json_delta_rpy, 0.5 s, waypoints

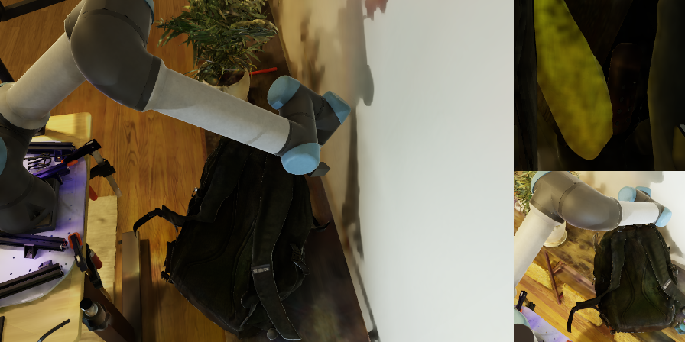R 596 -70 469, -64 -27 -72, -61 -38 69, 80. Camera 469 -583 1333, 11 56 -82, 98 -20 0

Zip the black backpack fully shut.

{"arm": {"position": {"x": 96.1, "y": 67.6, "z": 76.0}, "rotation": {"roll": 5.4, "pitch": -27.5, "yaw": 1.7}}}
